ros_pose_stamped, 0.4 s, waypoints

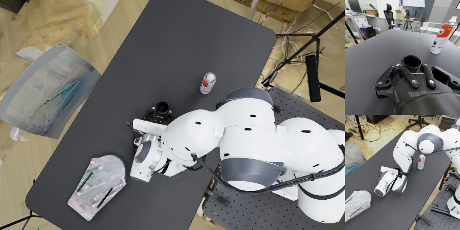R 547 26 39, 30 -89 -34, -94 -34 3, 53. Camera 382 203 973, 11 -17 -98, -84 -55 0
pose: {position: {x: 0.5469, y: 0.0259, z: 0.0387}, orientation: {x: 0.676, y: -0.464, z: 0.460, w: 0.341}}
gripper: {position: 0.0529}

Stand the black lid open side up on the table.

pose: {position: {x: 0.5541, y: 0.0274, z: 0.0271}, orientation: {x: 0.673, y: -0.472, z: 0.463, w: 0.330}}
gripper: {position: 0.0129}
